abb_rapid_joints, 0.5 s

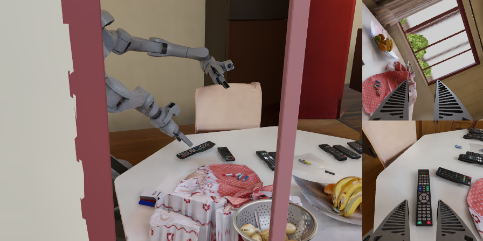R joints 17 -68 -108 -147 83 -24 -43, 385 1 78, 48 48 -74, 70 -72 0, 73. L joints -5 68 62 -80 -115 51 -50, 563 103 359, 25 -97 0, -39 -11 91, 67. Camera 549 -1768 834, -10 93 -34, 99 10 0
T_ROB_R: MoveAbsJ [17.4,-68.2,-107.9,-146.9,83.0,-23.5,-43.0], vmax, fine, tool0;
T_ROB_R: g_MoveTo 73.0;
T_ROB_L: MoveAbsJ [-5.2,68.1,61.8,-79.7,-114.7,51.3,-49.7], vmax, fine, tool0;
T_ROB_L: g_MoveTo 66.7;

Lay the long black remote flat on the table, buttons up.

T_ROB_R: MoveAbsJ [18.0,-69.2,-107.9,-148.0,83.2,-24.1,-43.1], vmax, fine, tool0;
T_ROB_R: g_MoveTo 74.3;
T_ROB_L: g_MoveTo 68.3;
